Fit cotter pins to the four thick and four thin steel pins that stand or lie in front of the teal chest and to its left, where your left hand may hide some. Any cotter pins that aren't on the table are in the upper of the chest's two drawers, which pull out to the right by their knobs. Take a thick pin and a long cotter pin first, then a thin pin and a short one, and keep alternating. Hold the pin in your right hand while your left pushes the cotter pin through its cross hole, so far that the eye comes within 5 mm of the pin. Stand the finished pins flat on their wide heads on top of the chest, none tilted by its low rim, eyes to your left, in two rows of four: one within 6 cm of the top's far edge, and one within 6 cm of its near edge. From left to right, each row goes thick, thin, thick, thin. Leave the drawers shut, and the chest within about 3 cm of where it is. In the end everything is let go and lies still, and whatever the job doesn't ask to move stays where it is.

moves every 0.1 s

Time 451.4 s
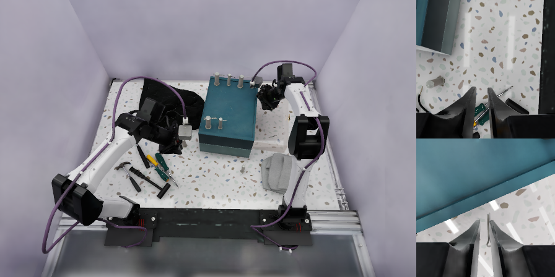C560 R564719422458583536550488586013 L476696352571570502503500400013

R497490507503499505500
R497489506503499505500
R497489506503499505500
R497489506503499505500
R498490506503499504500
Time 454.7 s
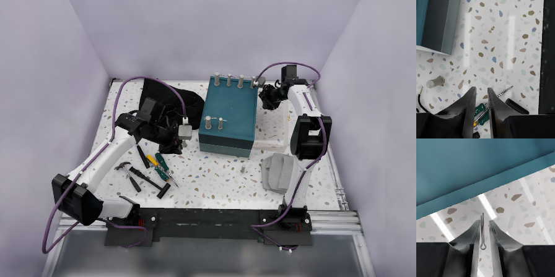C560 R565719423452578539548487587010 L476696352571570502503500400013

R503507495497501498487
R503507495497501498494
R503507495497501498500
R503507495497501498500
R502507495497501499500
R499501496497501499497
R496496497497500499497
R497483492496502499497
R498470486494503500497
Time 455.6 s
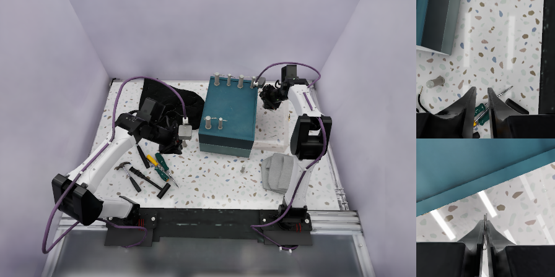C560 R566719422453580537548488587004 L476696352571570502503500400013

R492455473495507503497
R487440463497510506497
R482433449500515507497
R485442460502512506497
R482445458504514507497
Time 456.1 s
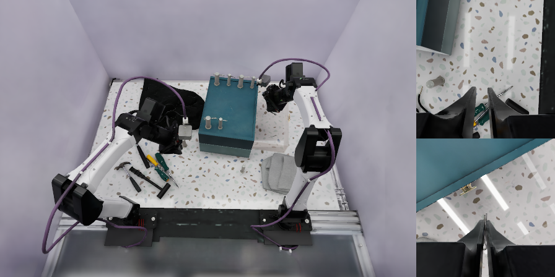C560 R564703408456580539559493581004 L476696352571570502503500400013

R481458464504514507497
R482470459501515507497
R481465462504515506497
R485466478506512505497
R484469478506512505497
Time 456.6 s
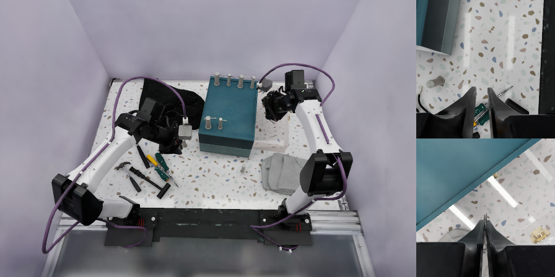C560 R560695392459579545570496571004 L476696352571570502503500400013

R483474476505512505497
R480478467503513505497
R482478475504511505497
R482478476505511505497
R481484474503511505497
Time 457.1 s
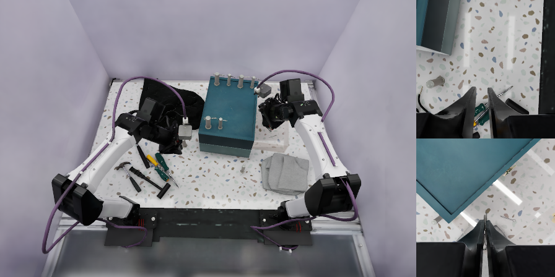C560 R554691379463578550578497563004 L476696352571570502503500400013

R478490467501511505497
R480487475502509504497
R480490476502510504497
R479497475501512504497
R476505468500512503497
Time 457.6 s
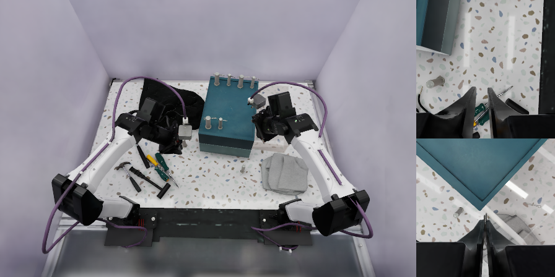C560 R547693366467580550582498557004 L476696352571570502503500400013

R480500477502511504497
R480500484504513504497
R478505488504516503497
R473513485503517502497
R476507490504514503497
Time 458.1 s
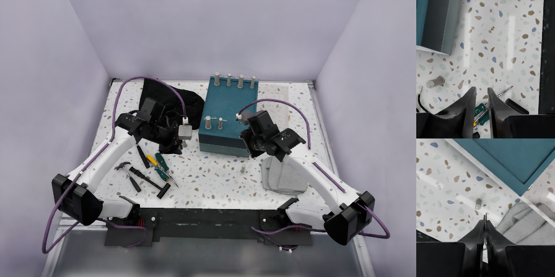C560 R538700354474583549586497551004 L476696352571570502503500400013

R478508496506517504497
R477510499507518504497
R472518496506519503497
R475513498505515503497
R476516502505517503497
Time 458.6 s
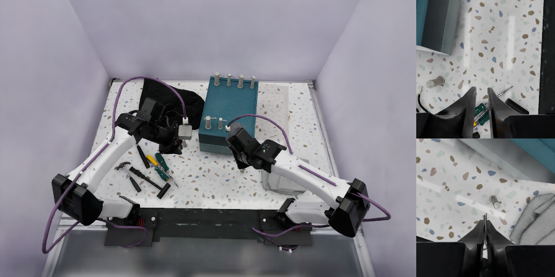C560 R531709349483583553591493540004 L476696352571570502503500400013

R475518503506518503497
R471524501506519502497
R473519500505516502497
R474519502505517503497
R473520502506517503497
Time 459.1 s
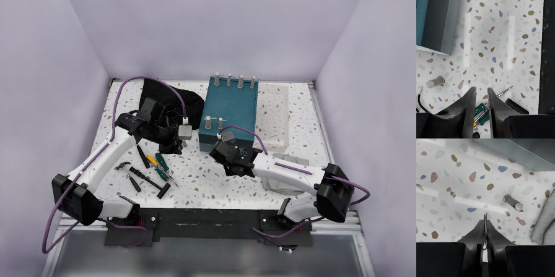C560 R524721346496584555596488526004 L476696352571570502503500400013

R469525500506517503497
R472519500506514503497
R472515502507514505497
R472509505507514506497
R470509505507512506497
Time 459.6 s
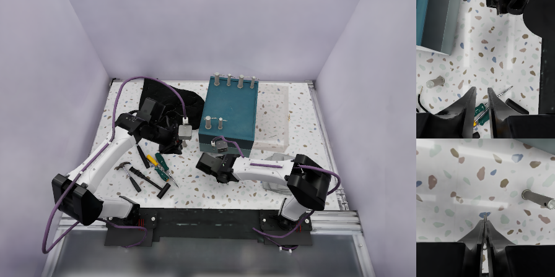C560 R518733343508584554598483513004 L476696352571570502503500400013

R469507505507511506497
R472501505507509506497
R474498507507508507497
R477496507507506506497
R479497507507505506497
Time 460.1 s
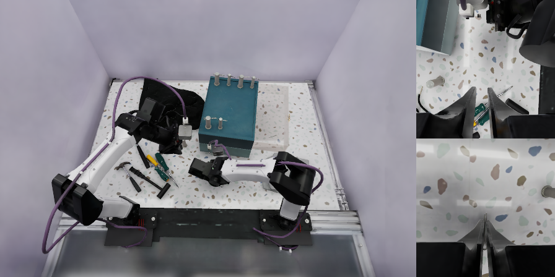C560 R514738342511583555598483505004 L476696352571570502503500400013

R479497506506504505497
R478496506506504505497
R478496507506504505497
R479496507506504505497
R482494506506503505497
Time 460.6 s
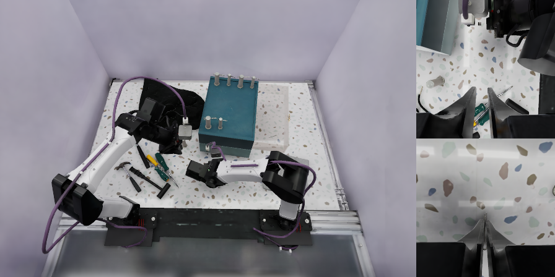C560 R512741342512583555599484502004 L476696352571570502503500400013

R483492506506502505497
R484490506506502505497
R485490507506502504497
R486490507506502504497
R486490507505501504497
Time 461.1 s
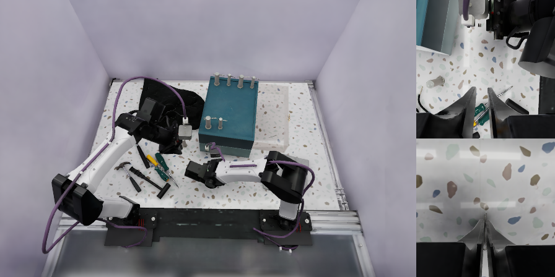C560 R510741343511582556599485501004 L476696352571570502503500400013

R488491505504501503497
R493495504503501502497
R498498502
hold
hold
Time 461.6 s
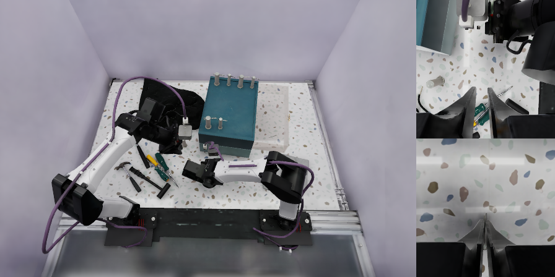C560 R507739344510580559599488500004 L476696352571570502503500400013

R501501499
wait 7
R501503499
R501506499
R501508499
R501509498
R501509499
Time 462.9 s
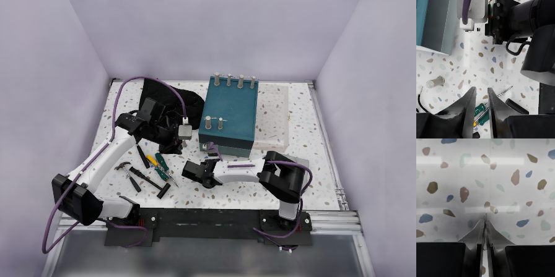C560 R507740344510580559599488500004 L476696352571570502503500400013

R502510498
R504509498
R504507498
R504505499
R503504499
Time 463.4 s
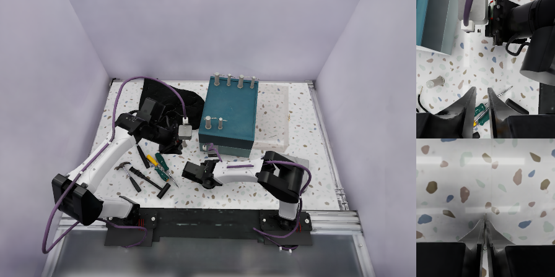C560 R507741344510580559599488500004 L476696352571570502503500400013

R503504499499500499515
R503504499499500499515
R503504498499500499513
R503503499
R502502499
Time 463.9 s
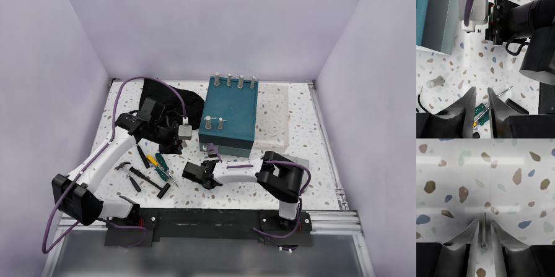C560 R507742344510580559599487500017 L476696352571570502503500400013

R502502499
R502502499
R502502499
R502502499
R502499499
R502497499
R502494499
R502491499
R507479501
R512466504
R521458509
R527453514
R533455518
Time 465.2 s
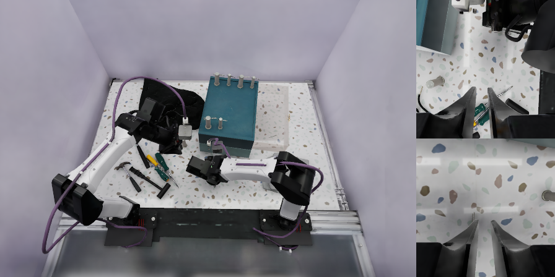C560 R512732346510579560599488499017 L476696352571570502503500400013

R527470511
R530477507498498498500
R532479506497497497500
R538475510497497498500
R531476509498498500500
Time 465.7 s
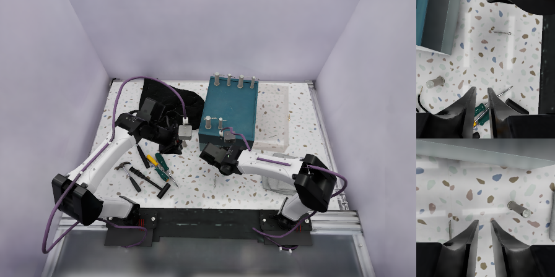C560 R524723351512579560599488497017 L476696352571570502503500400013

R530475508498497500500 L503503498500494498500
R531477507497496499500 L506506496500488497500
R533478508497496498500 L508507495501484497500
R533476508498497499500 L510506496503478497500
R529477507498496500500 L511507501505473497500
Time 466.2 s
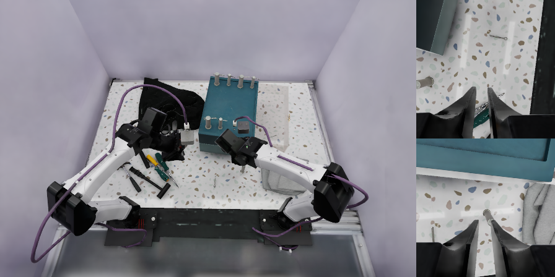C560 R535715356512579560599488496017 L478700347572569508513497401013

R519484503498496500500 L512513502504469497500
R511490500498496500500 L512514505504466497500
R502494497498495500500 L513515509505463496500
R500495497498496501500 L514515511505461496500
R500495498499497502500 L514518513505460496500
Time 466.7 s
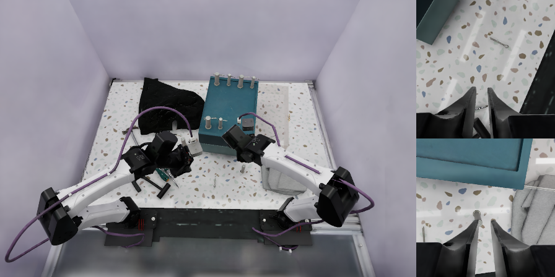C560 R539713357512580559599486499017 L484711340566570528541498409013

R500494498499498502500 L515519515506459495500
R500494499 L516523516505458495500
R500495500 L517527516505458495500
R499496501 L519526516505458494500
R499497502 L520523516506458492500
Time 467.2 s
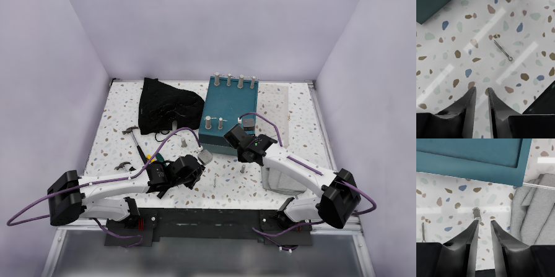C560 R539713356510581558599487501017 L491725337549572549571500429013

R498497502 L522517515508459492500
R498496502 L523514514509459492500
R498496502 L526506513511460492500
R498497502 L531495514513461490500
R499498501 L523487515512468490500
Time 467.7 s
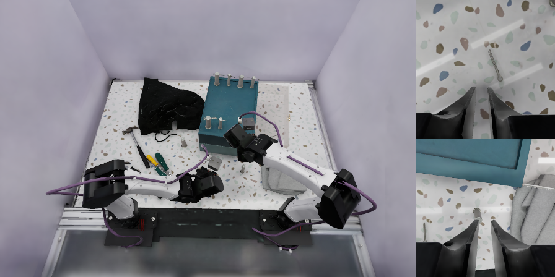C560 R539712356510581558599487501017 L501736334528571565591501459013

L515490514512471493500
L506493513511474497500
L507496511510476499500
L505495509510480500500
L499494510509483500500
